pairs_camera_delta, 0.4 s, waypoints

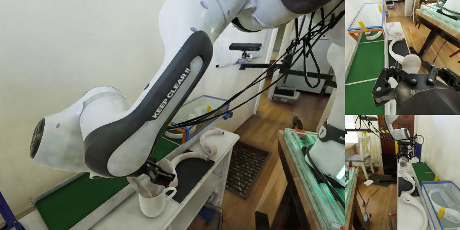R -27 171 524, 56 40 72, 66 31 -68, 88. Camera 514, 0 -91 -42

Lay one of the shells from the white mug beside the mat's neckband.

position x=+5 y=-2 z=+4 rotation rx=+0.8 ry=-0.5 rz=+0.4 grip=-55
